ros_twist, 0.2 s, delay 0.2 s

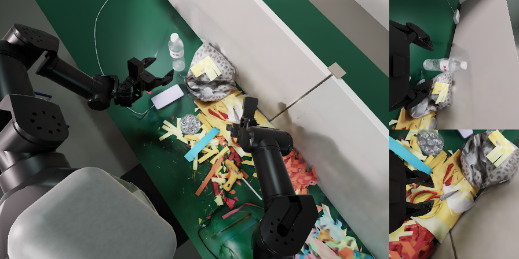R 518 61 51, 24 25 -94, 71 -70 -1, 40. L 418 467 138, 88 31 -35, 34 -94 1, 92. Camera 233 -11 940, 14 19 -97, 81 -58 0

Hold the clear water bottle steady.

right_twist: {linear: {x: -0.099, y: -0.032, z: 0.197}, angular: {x: 0.16, y: 0.04, z: 0.01}}
right_gripper: {position: 0.048}
left_twist: {linear: {x: 0.000, y: 0.000, z: 0.000}, angular: {x: 0.00, y: 0.00, z: 0.00}}
left_gripper: {position: 0.092}
